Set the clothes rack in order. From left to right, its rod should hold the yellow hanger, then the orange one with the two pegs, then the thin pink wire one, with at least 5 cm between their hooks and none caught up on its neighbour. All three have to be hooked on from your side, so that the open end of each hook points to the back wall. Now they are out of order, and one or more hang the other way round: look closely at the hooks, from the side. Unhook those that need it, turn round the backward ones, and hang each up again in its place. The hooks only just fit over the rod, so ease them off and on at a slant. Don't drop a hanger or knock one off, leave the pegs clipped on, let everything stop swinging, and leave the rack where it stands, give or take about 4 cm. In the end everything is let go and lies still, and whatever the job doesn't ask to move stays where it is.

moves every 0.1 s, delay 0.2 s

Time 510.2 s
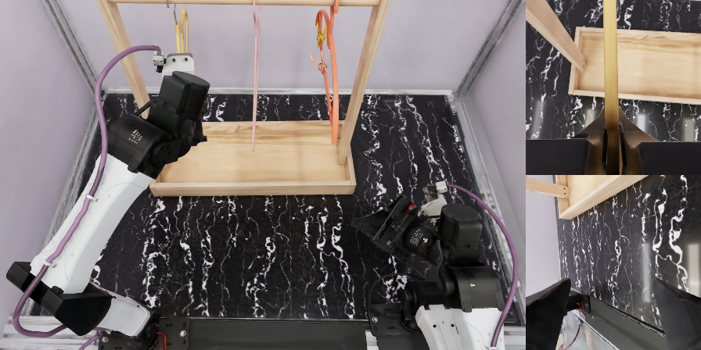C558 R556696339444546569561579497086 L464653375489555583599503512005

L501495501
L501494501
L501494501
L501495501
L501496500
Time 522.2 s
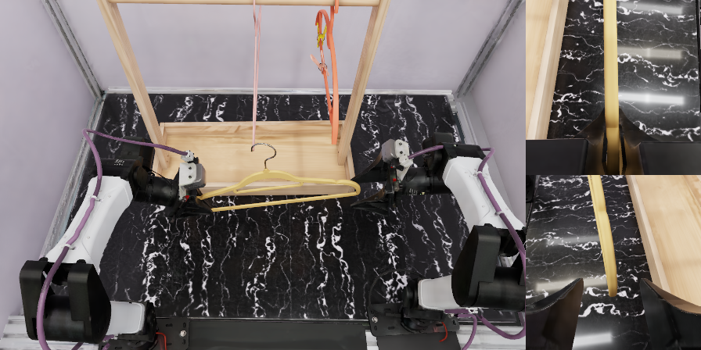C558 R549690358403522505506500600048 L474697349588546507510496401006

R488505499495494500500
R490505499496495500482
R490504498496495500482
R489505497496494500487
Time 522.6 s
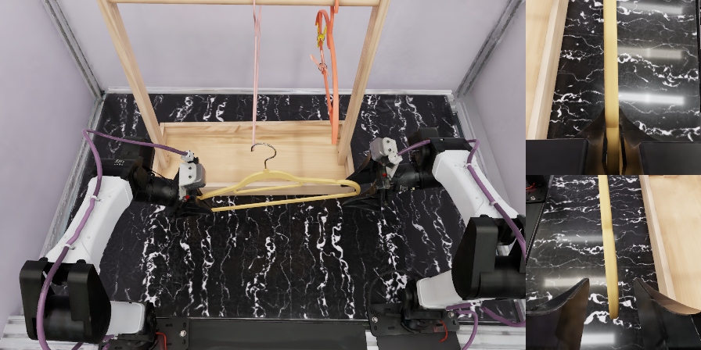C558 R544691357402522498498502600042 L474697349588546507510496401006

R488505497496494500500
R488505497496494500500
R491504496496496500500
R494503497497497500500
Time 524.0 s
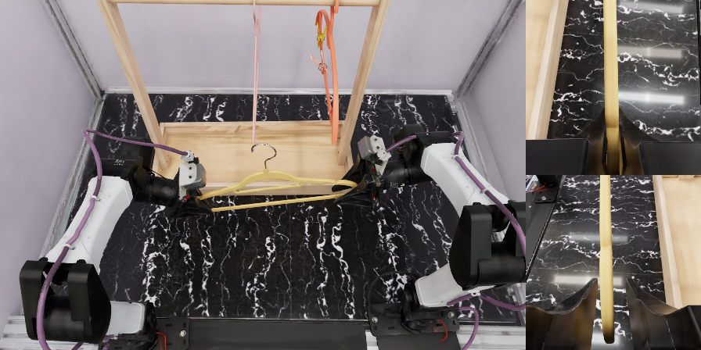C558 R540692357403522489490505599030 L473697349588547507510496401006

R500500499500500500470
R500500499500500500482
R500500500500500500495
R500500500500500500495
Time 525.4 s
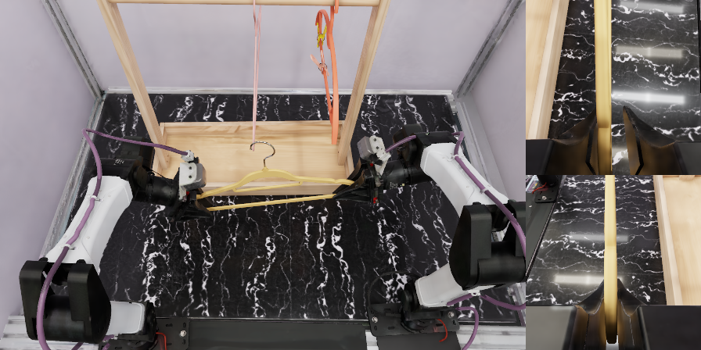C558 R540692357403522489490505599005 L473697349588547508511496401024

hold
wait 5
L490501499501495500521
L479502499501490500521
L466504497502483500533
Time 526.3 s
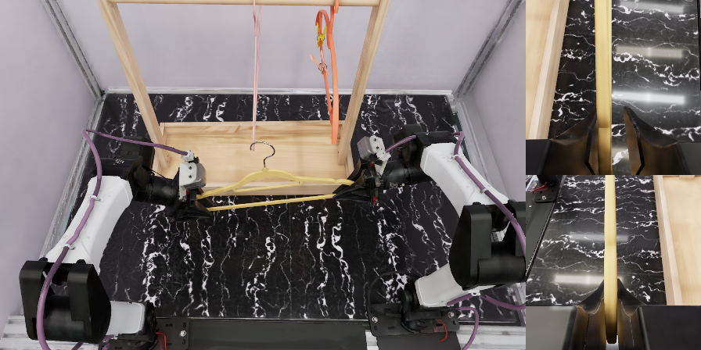C558 R540692357403522489490505599005 L473697349588547508511497401030

L456506495501478500520
L467507495500483500514
R506500501502505494495 L468507495500483500500
R511501503504509487495 L466509495499481500500
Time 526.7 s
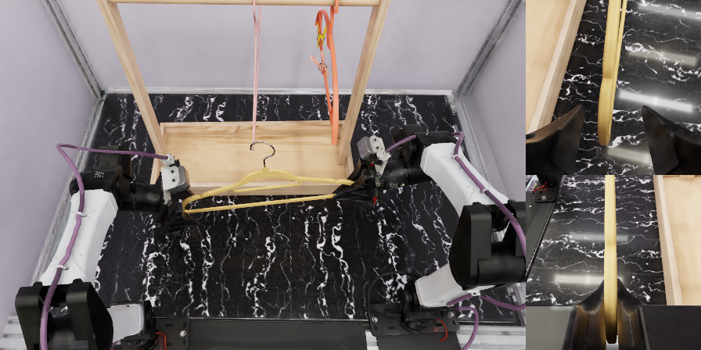C558 R540692357403522489490505599005 L462696349585546527530501404064

R514497501508514482495 L463511495499480500500
R515492498510517480495 L466508495500481500500
R511491498510521481495 L481508496499489500500
R506491500509524483495 L491509496497494499500
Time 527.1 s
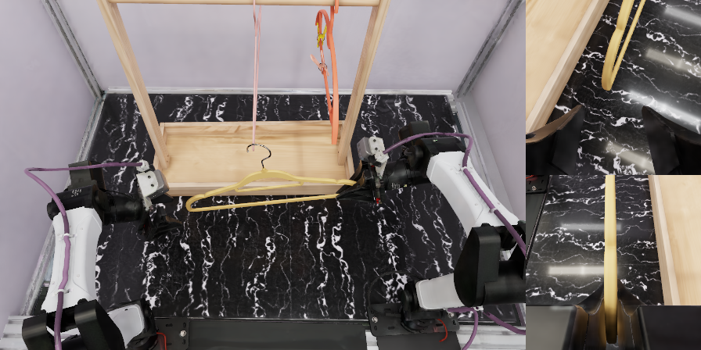C558 R543690356406534500499499600005 L452697348578546543547503412064

R499493504507527487495 L498508496497498499500
R495492510507531490495 L498508497497498499500
R488490516507534495495 L498508497497498499500
R483488520507537498495 L498508497497498499500
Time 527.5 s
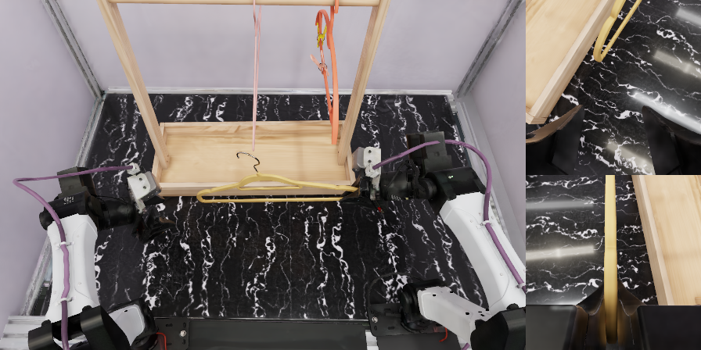C558 R541686351413546519515488598005 L450697348576546546550504414064

R479487524507538502495 L498506498497499499500
R477485528508540505495 L499503499
R474483533508541509495 L499502500
R471480535509542511495
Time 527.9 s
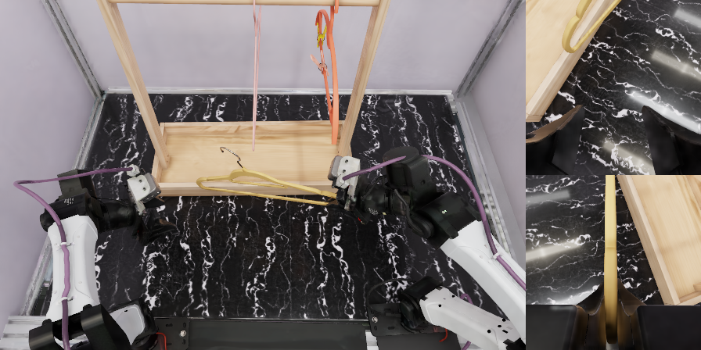C558 R532686348422551537533484593005 L449698347576546546551501414064

R467478536509540513495
R465475534509538514495
R474469531510532515495
R472459529512529517495
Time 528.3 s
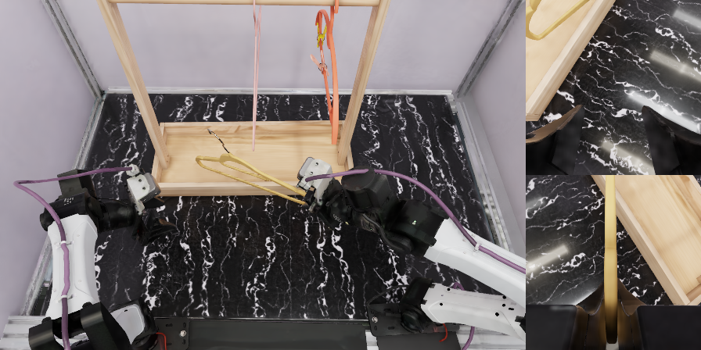C558 R520690350434551555554482582005 L449699347576546546552500414064

R468452526513525518495
R464450524513523518495
R463454520512520517495
R469454520511520517495
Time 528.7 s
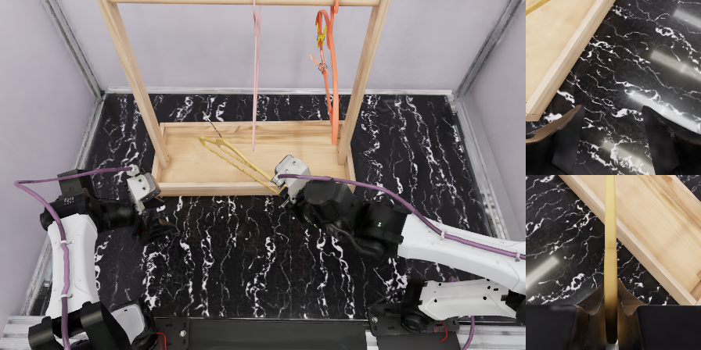C558 R510687352442546567567480571005 L449699348576546546551501414064

R473453520511519517495
R474451519511518517495
R475451518512518517495
R475452517512517516495
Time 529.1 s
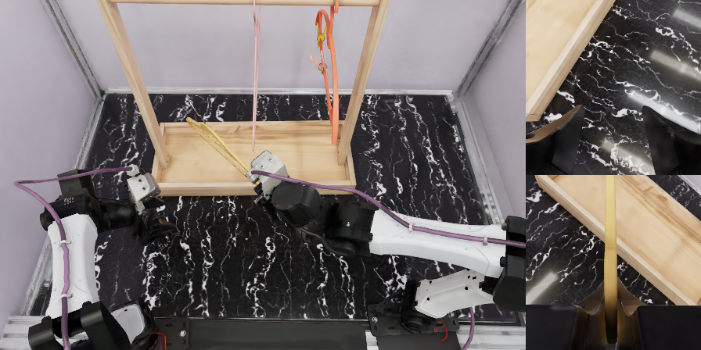C558 R500682354447540575575481564005 L449699348576546546551501414064

R475452516512517516495
R475450517511517516495
R476448517511517517495
R474446518512518517495
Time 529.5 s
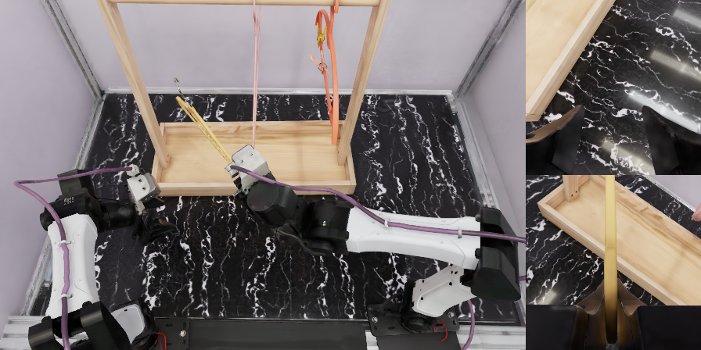C558 R490676356451532581580481557005 L449699348576546546551501414064

R473445517512518517495
R483454515510516515495
R484455515509515514495
R484455516509516514495
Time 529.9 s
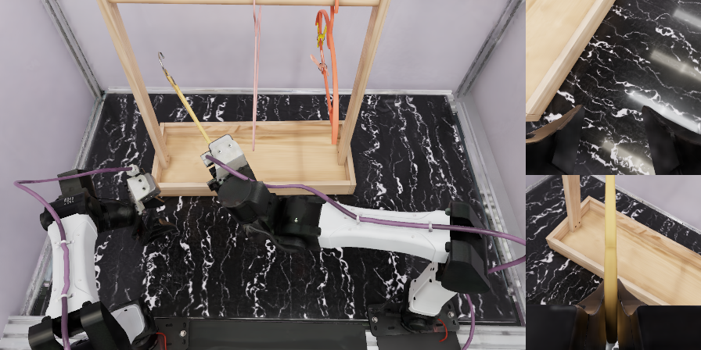C558 R479667358455522587586484548005 L449699348576546546551501414064

R479452518509516514495
R479456517508515513495
R491467513506513510495
R496469513506513509495
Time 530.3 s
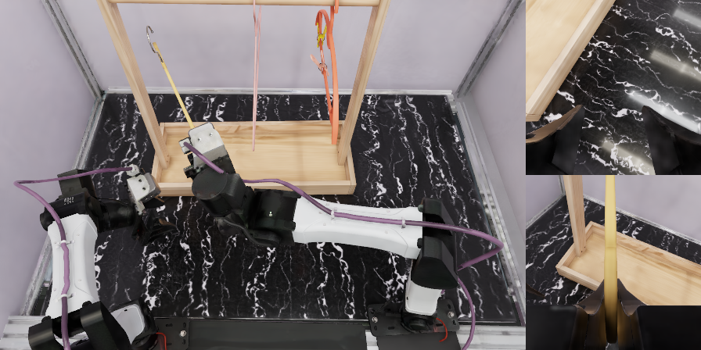C558 R470659362461515591590489541005 L449699348576546546551501414064

R499471513505513509495
R497471513505512509495
R501476511504511507495
R504480510504510506495
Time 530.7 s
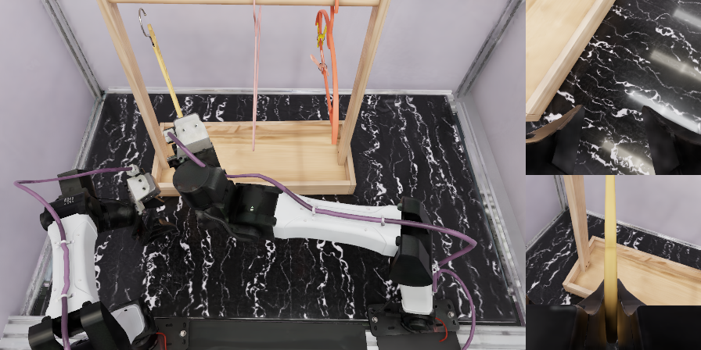C558 R465655364465510593593493536005 L449699348576546546551501414064

R505480509503509506495
R504480509503509506495
R503479509503508506495
R504481509503508506495
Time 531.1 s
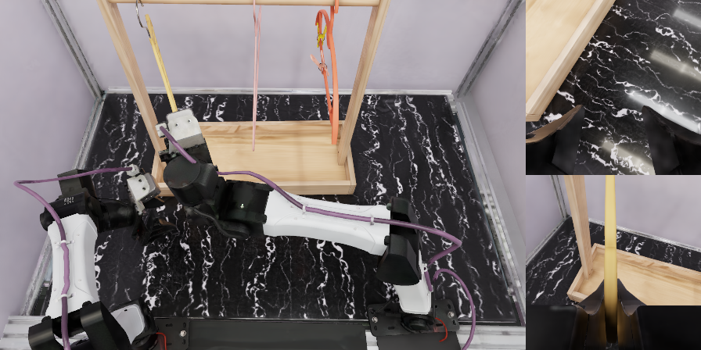C558 R463652365467508594594495534005 L449699348576546546551501414064

R504483509503508505495
R505484509503508505495
R507485508502508504495
R509487507502508504495
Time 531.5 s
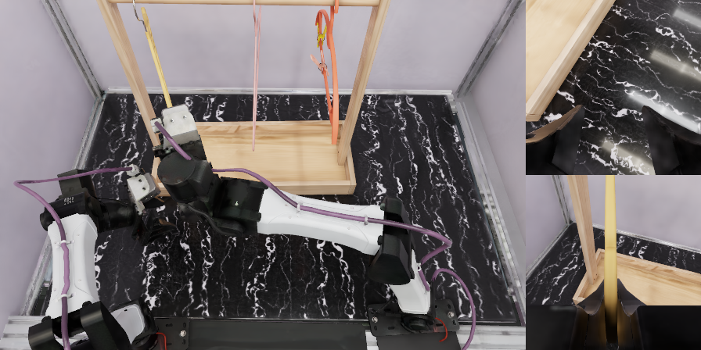C558 R460651366467507594594498533005 L449699348576546546551501414064

R510487506502507504495
R511487505502507504495
R510488505502507504495
R509488505502506504495
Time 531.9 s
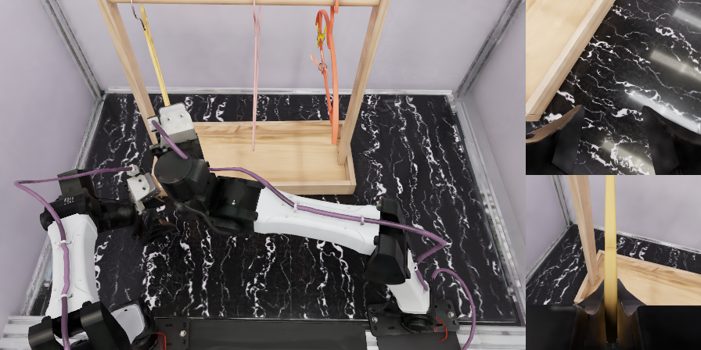C558 R460650366468507594595498532005 L449699348576546546551501414064

R507489504502505503495
R504492503501503503495
R502495502
R500498501
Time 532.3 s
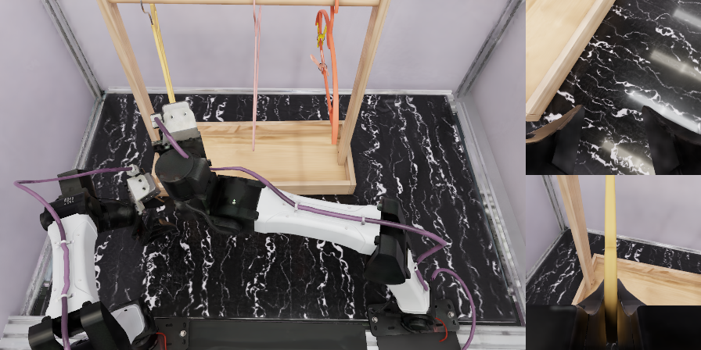C558 R462648367473504596596499527005 L449699348576546546551501414064

hold
R499502501
R499502501
R499502501
R499502500
R498502500
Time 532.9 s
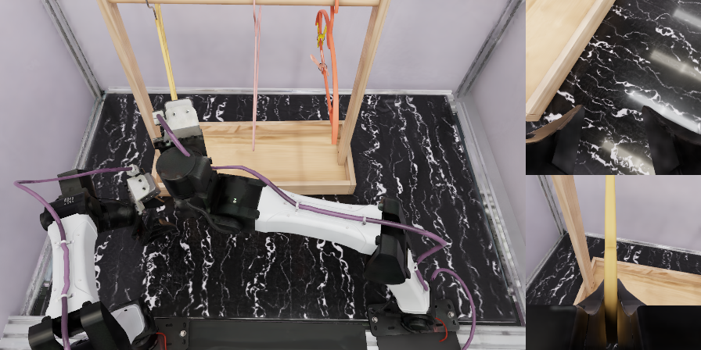C558 R463647368474504596597501526005 L449699348576546546551501414064

R498502499
R498502499
R499502499
R495503504500500500495
R491504508500501500495
R489507513500502500495
R490509515
R493511515500502499495
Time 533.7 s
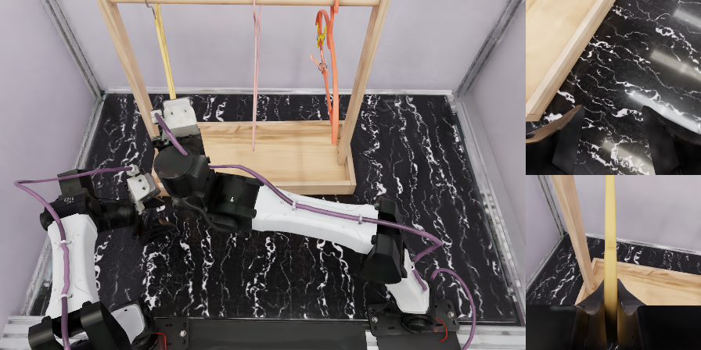C558 R461648369475503597597501525005 L449699348576546546551501414064

R495510514500502499495
R495508513500502500495
R494506512501502500495
R496505509
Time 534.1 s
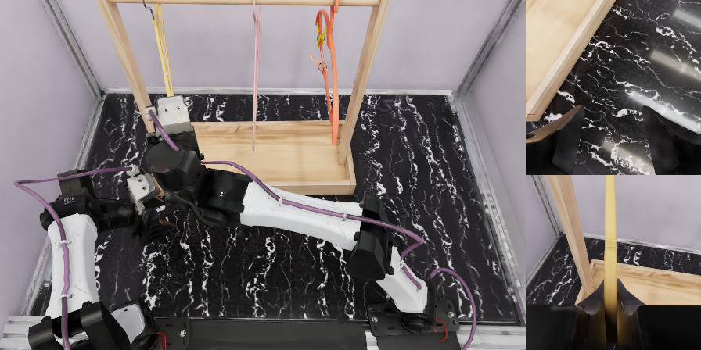C558 R458652374477504597597500523005 L449699348576546546551501414064

R497506507
R499506506500501499495
R499505505
R501506504500501498495
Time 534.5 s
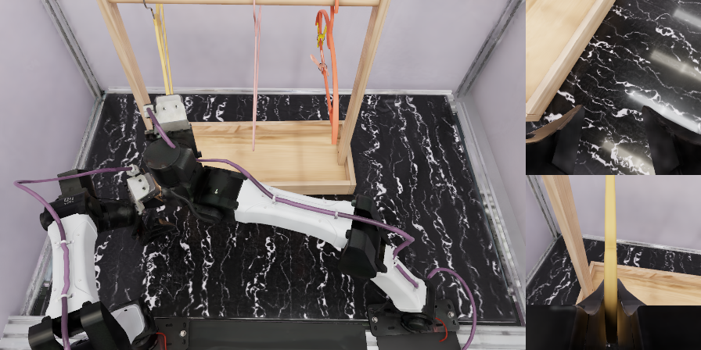C558 R457654377479504598598500521005 L449699348576546546551501414064

R503506502499501497495
R505506500499501497495
R505506499499500497495
R505506499499500497495
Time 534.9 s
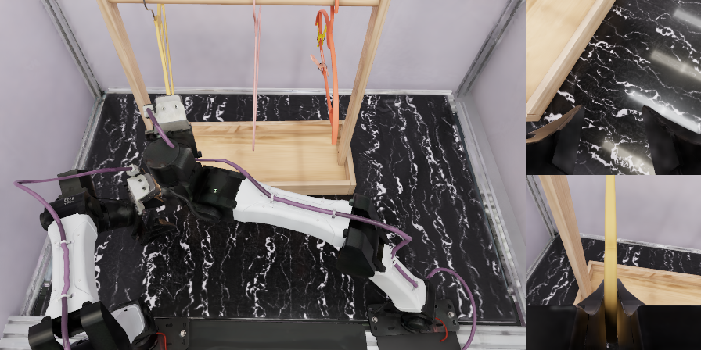C558 R457655378479504598598499521005 L449699348576546546551501414064

R505506499499500497495
R505504499
R505503499
R505502499
R505501499
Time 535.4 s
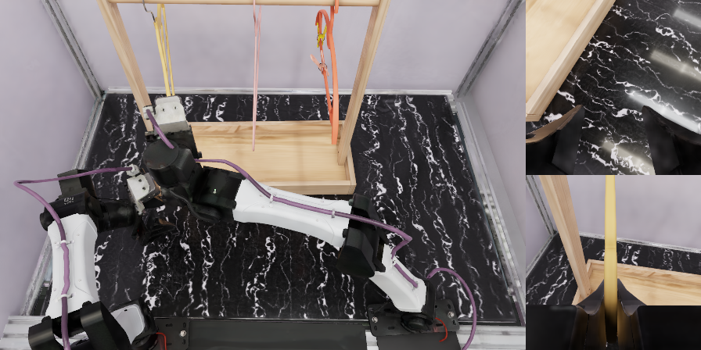C558 R457656378479505598598498521005 L449699348576546546551501414064

R505501499
R504501499
R503501499
R503501499
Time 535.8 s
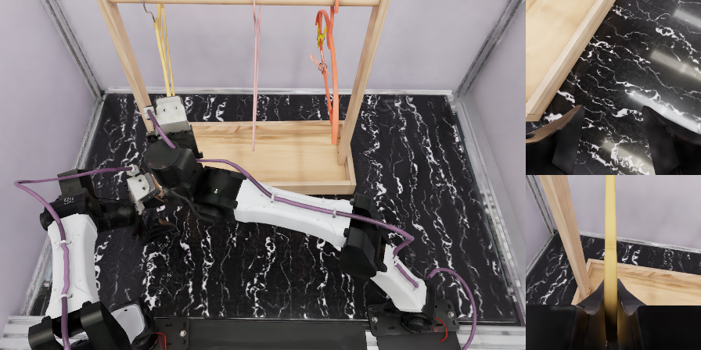C558 R458656378478505597598498522005 L449699348576546546551501414064

R502501499
R502502499
R501502499
R501502500
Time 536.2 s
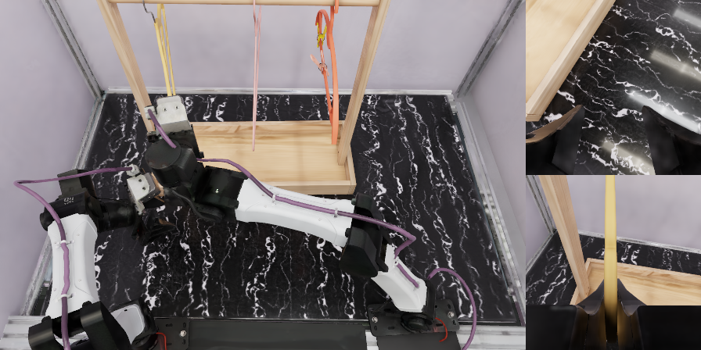C558 R458656377478505597598497522005 L449699348576546546551501414064

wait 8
R500501500500501499521 L496506500503501502500
R500501500500501499521 L492513500506503503500
R499501500500500500518 L489520499505503503500
R496498500 L489525497503503501500
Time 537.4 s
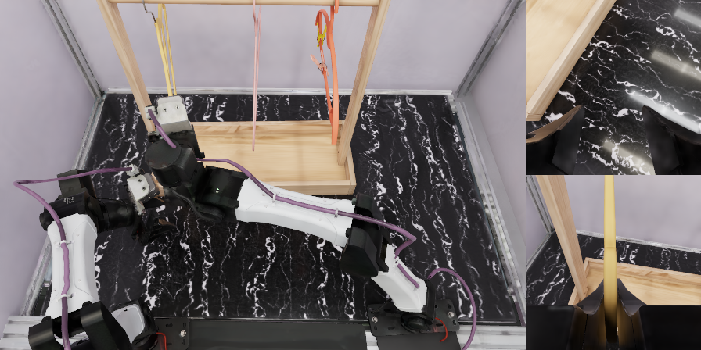C558 R459657378481506598598495519024 L448699348575546547551504414064

R494496500501498503500 L493526494501503500500
R494495499501498503500 L496523494501503499500
R495494499501498503500 L499518494501503499500
R495494500501498503500 L501516494499502497500
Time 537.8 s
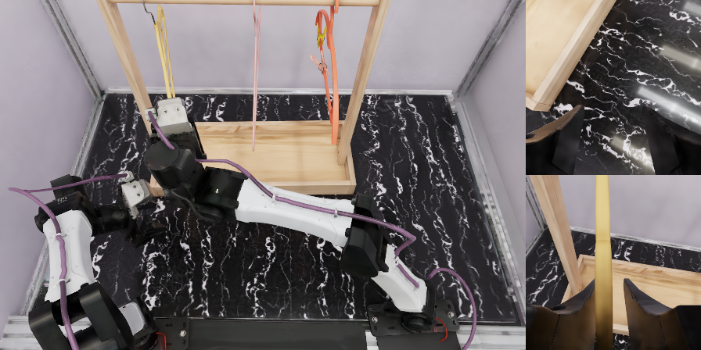C558 R460658378482507598598494519025 L443705349574547548551507414064

R496495500501498502500 L501514494498501496500
R497496500 L502514493496500495500
R498497500 L502514492496500495500
L503513492495500495500
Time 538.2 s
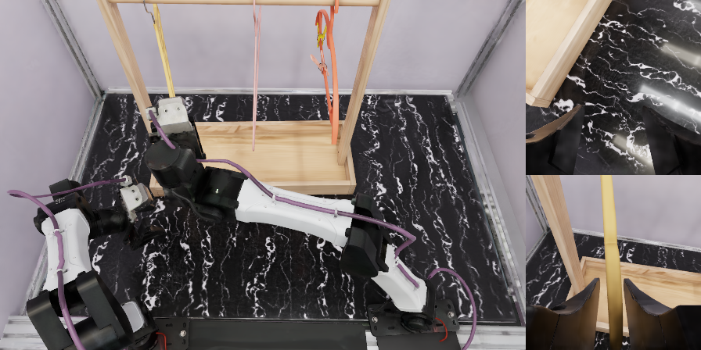C558 R459657378481506598598497520025 L441708349574548548551507414064

L505511492496500495500
L506508493497500495500
L507506493498500496500
L507505493498501496500
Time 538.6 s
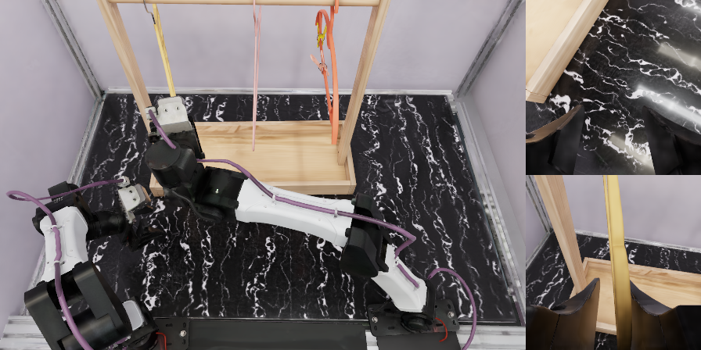C558 R459657378480506598598497520025 L440710348574548547552504415064

L507505493498501496500
L507505494499501496500
L506504494499500496500
L505502497
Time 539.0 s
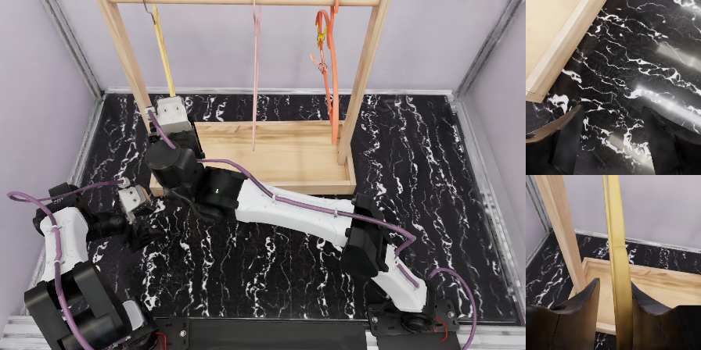C558 R459657378480506598598496520025 L441711348574548547552503414064

L502499499
L501498501
L501498501
hold
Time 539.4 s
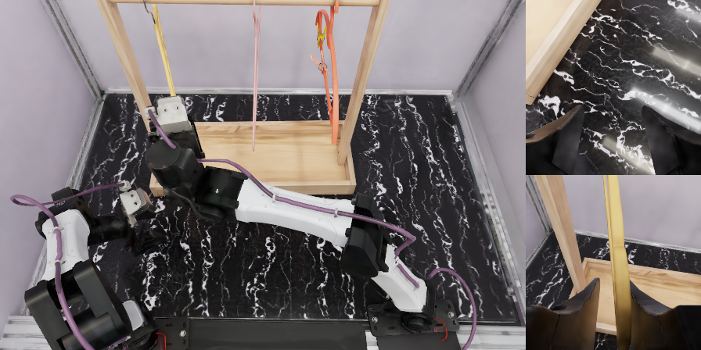C558 R459656378480505598598496520025 L442712347576546546552501414064

hold
R502501489500498499508
R504501479499496498508
R507502467499494496514
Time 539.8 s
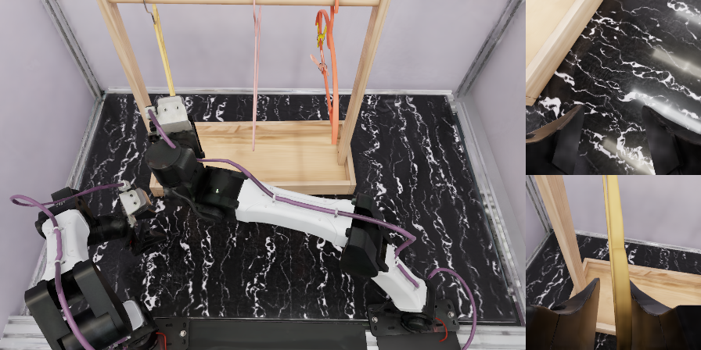C558 R459656378480505598598497520027 L442711347576546546552501414064

R511498455499491495509
R512491459499492497506
R518490460498493498500
R521495462497494497500
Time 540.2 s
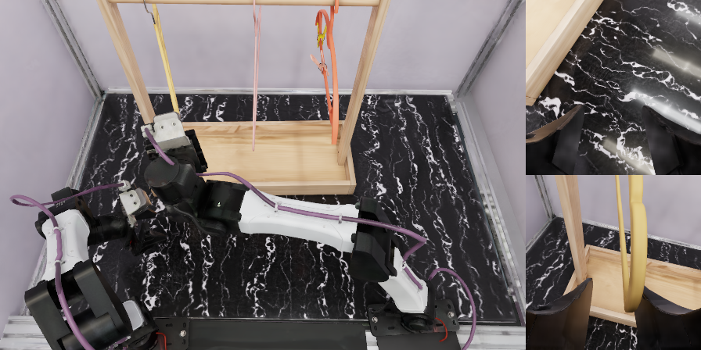C558 R459660367473509596595490528040 L442711347576546547552501414064

R522505467497495494500
R531505474495498495500
R539503480493501496500
R550501485492503496500
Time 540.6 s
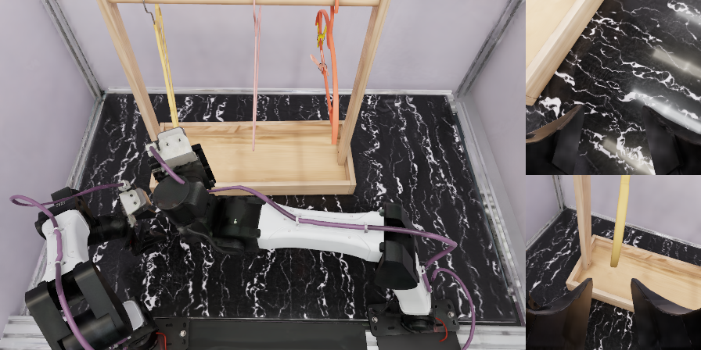C558 R463657357467511594593488535040 L442711347576546547552501415064

R545499489493503497500
R548498490494503497500
R548499490494503497500
R552502490493503496500
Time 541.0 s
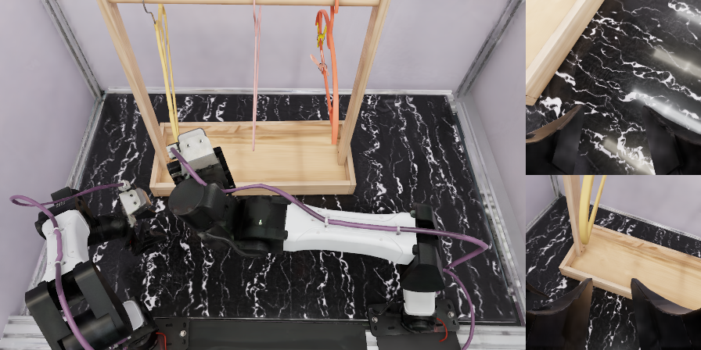C558 R474654353468517593593490534040 L442711347576546547552501415064

R542502491494503497500
R544501491494503497500
R545503492494502497500
R550503491493502496500
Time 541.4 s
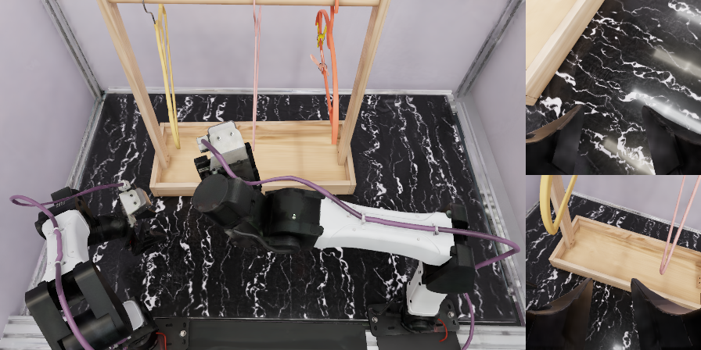C558 R486650352470521593594491533040 L442711347576546547552502415064

R543503492495502496500
R545501493495503497500
R546504493495503497500
R551505492494503496500
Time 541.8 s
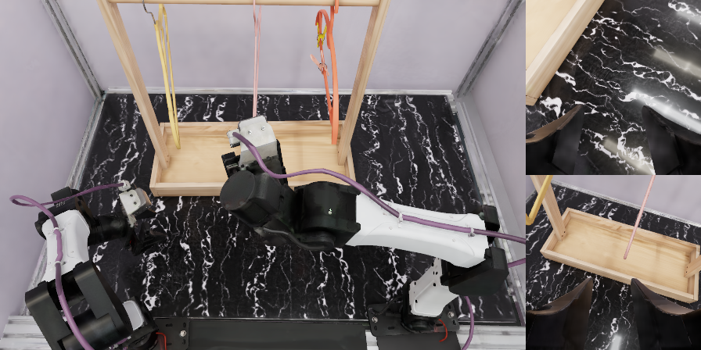C558 R498647349470526592594493532040 L442711347576546547552502415064

R544506493495503496500
R545505493495503497500
R546506493494503497500
R549506492493503496500
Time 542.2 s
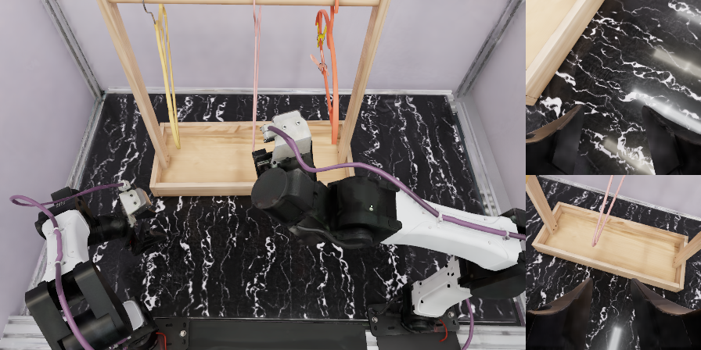C558 R510644347471529591595495531040 L442711347576546547552502415064

R550502497493503498500
R545500502494503499500
R539498506495504500500
R531498506495503500500
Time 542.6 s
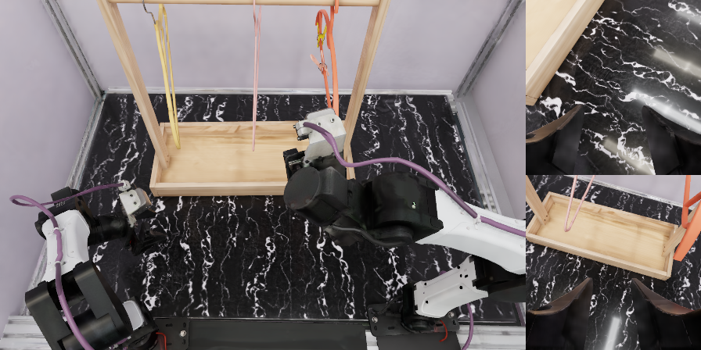C558 R522643346472535590595496531040 L442711347576546547552502415064

R520501503496502499500
R514500505497503500500
R512500506499503500500
R512498508500504501500
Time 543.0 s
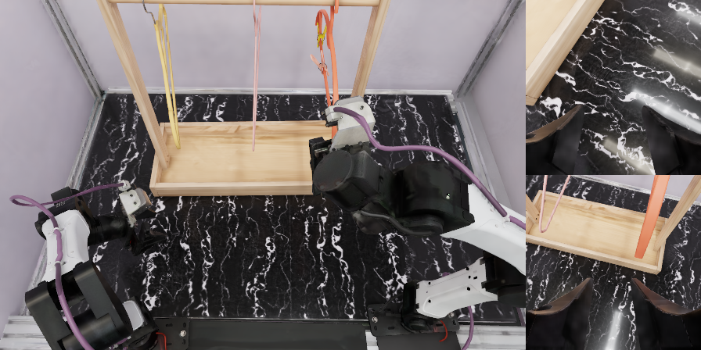C558 R529642348474538589596498529040 L442711347576546547552502415064

R512497508500504501500
R511496508500504502500
R510495508501504502500
R510495508501504502500
